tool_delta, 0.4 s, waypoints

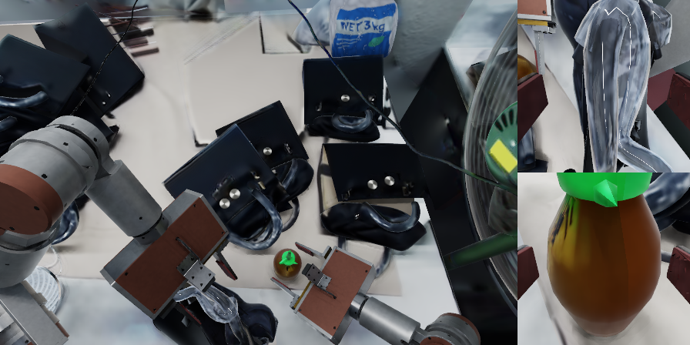R 34 664 114, -71 47 52, 60 0 80, 84. L -100 503 42, 36 83 -42, -60 -15 -79, 78. Camera 730, -4 89 45, 100 5 0

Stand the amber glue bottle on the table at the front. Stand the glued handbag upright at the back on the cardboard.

R499501510500500500500 L499498509499500502499
